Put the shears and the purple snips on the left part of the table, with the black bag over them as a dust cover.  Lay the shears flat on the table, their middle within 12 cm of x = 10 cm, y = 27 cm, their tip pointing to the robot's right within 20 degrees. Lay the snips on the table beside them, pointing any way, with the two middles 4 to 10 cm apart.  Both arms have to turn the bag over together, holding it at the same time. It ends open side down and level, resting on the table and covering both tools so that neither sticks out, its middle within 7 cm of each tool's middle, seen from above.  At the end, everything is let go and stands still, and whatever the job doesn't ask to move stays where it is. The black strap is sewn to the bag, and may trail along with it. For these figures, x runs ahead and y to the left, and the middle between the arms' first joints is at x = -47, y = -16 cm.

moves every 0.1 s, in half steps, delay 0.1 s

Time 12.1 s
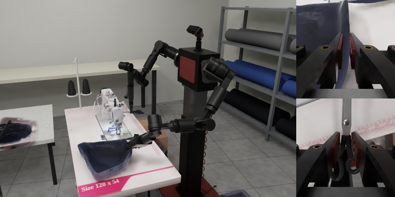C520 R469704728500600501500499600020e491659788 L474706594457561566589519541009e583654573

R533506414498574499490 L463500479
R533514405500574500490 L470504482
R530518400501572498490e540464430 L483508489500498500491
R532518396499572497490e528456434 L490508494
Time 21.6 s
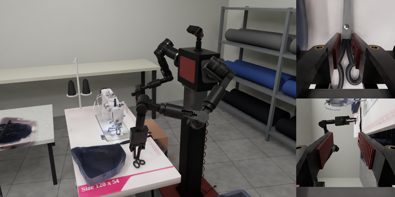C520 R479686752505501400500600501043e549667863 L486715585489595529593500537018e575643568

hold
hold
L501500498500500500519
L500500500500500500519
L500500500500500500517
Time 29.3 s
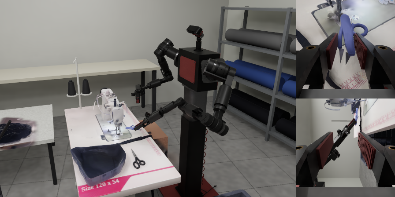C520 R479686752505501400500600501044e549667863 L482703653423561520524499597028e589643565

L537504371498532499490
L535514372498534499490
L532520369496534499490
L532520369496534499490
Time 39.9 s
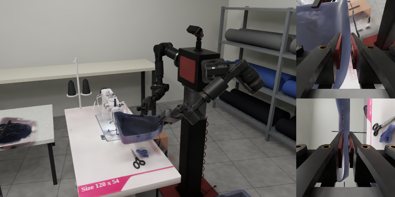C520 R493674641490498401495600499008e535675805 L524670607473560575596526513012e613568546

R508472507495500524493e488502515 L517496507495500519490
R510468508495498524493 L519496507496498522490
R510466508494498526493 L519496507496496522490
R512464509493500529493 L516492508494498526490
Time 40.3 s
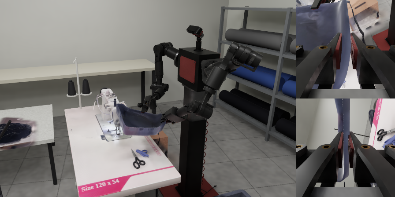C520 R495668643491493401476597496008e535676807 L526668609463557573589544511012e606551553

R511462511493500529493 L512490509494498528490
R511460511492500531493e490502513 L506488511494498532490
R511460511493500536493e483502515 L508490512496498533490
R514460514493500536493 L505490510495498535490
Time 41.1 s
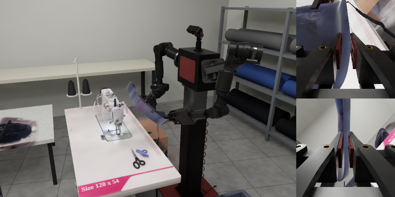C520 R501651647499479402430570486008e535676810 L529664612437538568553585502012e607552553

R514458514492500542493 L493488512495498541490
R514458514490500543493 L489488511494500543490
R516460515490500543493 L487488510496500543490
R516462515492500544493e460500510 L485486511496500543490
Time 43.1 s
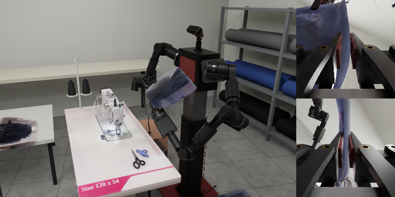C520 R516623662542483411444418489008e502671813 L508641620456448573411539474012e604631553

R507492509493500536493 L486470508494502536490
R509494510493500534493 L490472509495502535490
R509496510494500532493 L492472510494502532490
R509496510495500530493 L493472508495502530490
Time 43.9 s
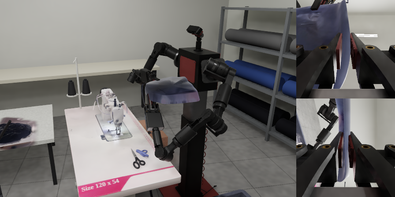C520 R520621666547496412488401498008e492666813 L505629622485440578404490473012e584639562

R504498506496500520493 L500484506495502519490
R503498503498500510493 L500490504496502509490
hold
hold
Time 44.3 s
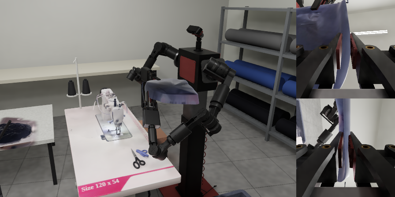C520 R521621667547499412500400500007e489665814 L505626623492440580406478474012e579639564

hold
hold
hold
hold
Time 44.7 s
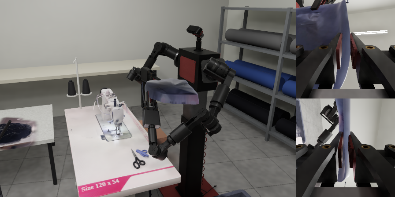C520 R521621667547499412499400500007e489665814 L505626623492440580406478474012e579639564

hold
hold
hold
hold
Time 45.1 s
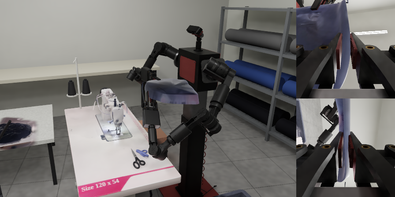C520 R521621667547499412499400500007e489665814 L505626623492441580406478474012e579639564

hold
hold
hold
hold
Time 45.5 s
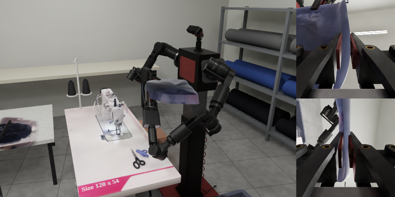C520 R521621667547499412499400500007e489665814 L505626623492441580406478474012e579639564

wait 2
L500500500502500501531
L500500500502500501531
L500500500499498502527
L498500499499498502508
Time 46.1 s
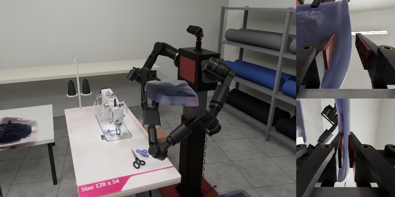C520 R521622667547500412500400500007e489665814 L505626623492440580405480476037e579639564

hold
hold
hold
hold
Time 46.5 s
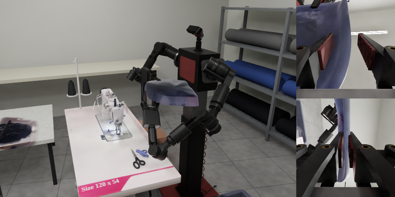C520 R521621667547500412500400500007e489665814 L505626623492440580405479475041e579639564

hold
L508528495492500499500
L518556492484500498500
L519564479482496495500
L519564469484492492500
L516558436489478483500
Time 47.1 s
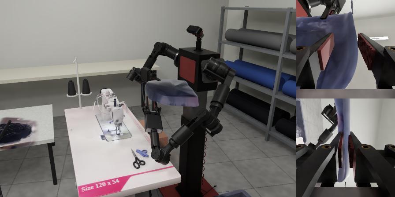C520 R521621667547500412499400500007e489665814 L508636621490448585405478475041e581639563

L513554406494466476500
L512554391498462473500
L513552389498460473500
Re490494505 L513552389498460473500
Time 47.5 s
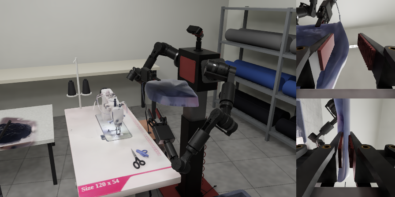C520 R521621667547500412499400500007e489665814 L510648602462456581411492455041e598635556

Re488492504 L515552390498460471500e598472480
L517550389498460471500e596470486
L523548387499460474500
L535538389507462477500
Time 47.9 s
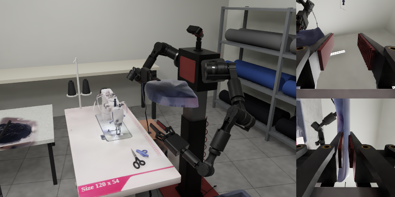C520 R521622667547500412500400499007e488664814 L513658578432467566429507430041e617629552

L548528392510464480500
R487534472502518501493 L553524392511464483500
R476566441504536501493 L555524393513462484500
R477580433504540501493 L555522393514462482500
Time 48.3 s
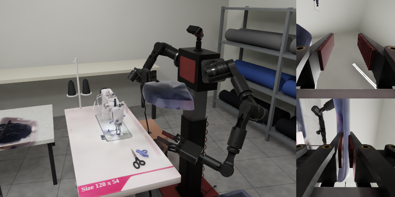C520 R517626662538501408500400499007e492666814 L522663555413474543452521415041e631622552

R480580434502540501493 L557522391514464482500
R479578434502540501493 L535514437506480490500e541486511
R479578434504540500493 L511506483501494496500e521502508
R479576434504540500493
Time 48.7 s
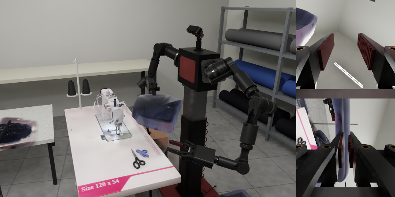C520 R512643648509504401501400496007e512674812 L530667538405480523472531409041e641617553

R479576434503540499493e636502454
R467582446501524498493e518496475
R457584457
R439590470499488504493
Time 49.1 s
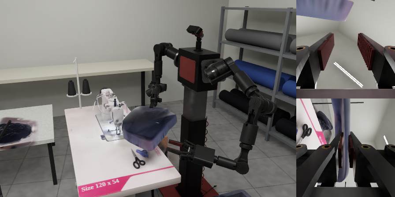C520 R506660636488505401498400495007e524672804 L530667538405480523472531409041e641617553

R430592477497476503493
R422596485500476506493
R425584484499478513493
R452570490499488514493
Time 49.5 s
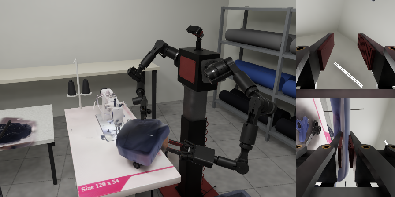C520 R492679632501503400494400497008e478651798 L530667538405480523472531409041e641617553

R484560496499494513493
R498534499
R503510499
hold
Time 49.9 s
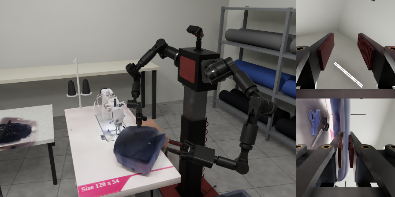C520 R488689631505503400500400497008e474643789 L530667538405480522472531409041e641617553

hold
hold
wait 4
R500514500502500501493
R500530500504500500493
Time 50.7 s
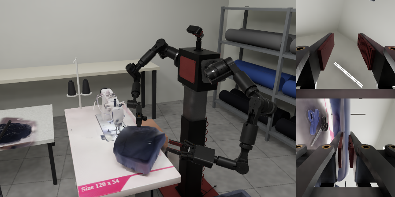C520 R489689631505503400501400497008e474643789 L530667538405480523472531409041e641617553

R502536501504500500493
R502536501506500502493
R502532501513500501514
R502530501522500500510
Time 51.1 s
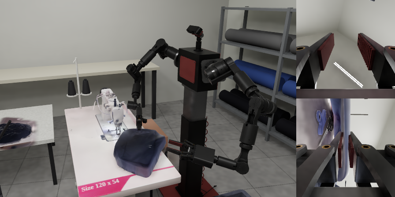C520 R489695631505507400501400493008e475643788 L530667538405480523472531409041e641617553

R500526500523500502515
R500524500521500502508
R500524500519500501510
R498524499519500501506
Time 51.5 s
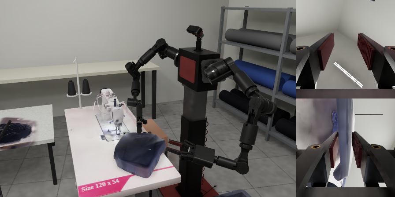C520 R489702631505522403502403478023e472639788 L530667538405480523472531409041e641617553

R500524500519500501509
R500522500521498502506
R499524502521500502509
R500522500518500503506e494468476
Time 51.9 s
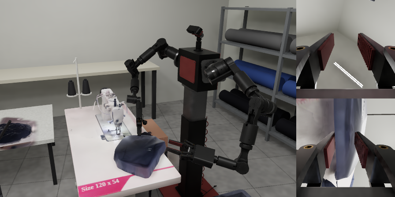C520 R489707631505536407502407464032e470634785 L530667538405480523472531409041e641617553

R500512500511500500505
R500504500
hold
hold
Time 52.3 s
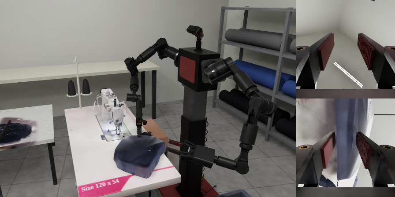C520 R489708631505542409503409458037e469631783 L530667538405480523472531409041e641617553

R499504502
hold
hold
hold
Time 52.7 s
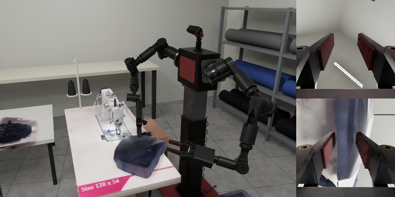C520 R489708631505542409503409458037e469631783 L530667538405480523472531409041e641617553

hold
R497500525
R496500548
R498494559
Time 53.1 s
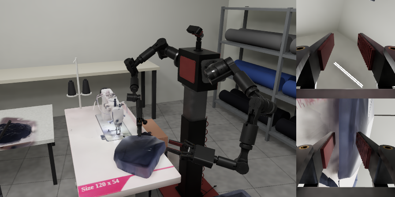C520 R489708633505542410504409458037e469633787 L530667538405480523472531409041e641617553

R498492566
R509476576
R518462586
R520452592
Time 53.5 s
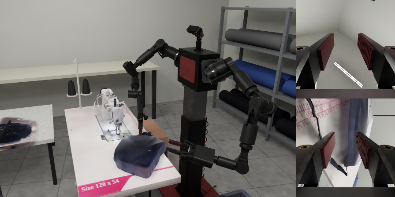C520 R491705648505543410503409458037e468643806 L530667538405480523472531409041e641617553

R528452593
R513472554
R502494516
hold
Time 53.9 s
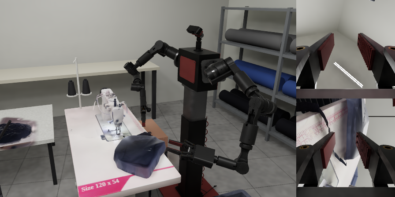C520 R495698662505543410502410458037e469647822 L530667538405480523472531409041e641617553

hold
hold
hold
hold
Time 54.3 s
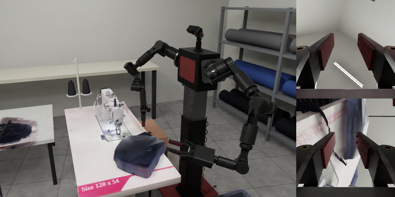C520 R495698662505543410502410458037e469647822 L530667538405480523472531409041e641617553

hold
hold
hold
hold
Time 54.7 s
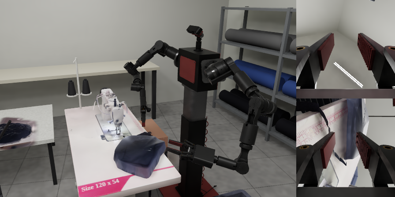C520 R495698662505543410502410458037e469647822 L530667538405480523472531409041e641617553

hold
hold
hold
hold
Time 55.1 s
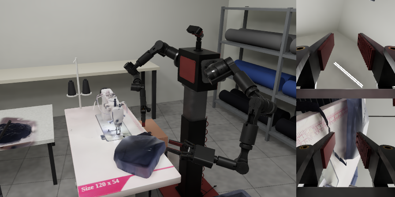C520 R495698662505543410502410458037e469647822 L530667538405480523472531409041e641617553

done
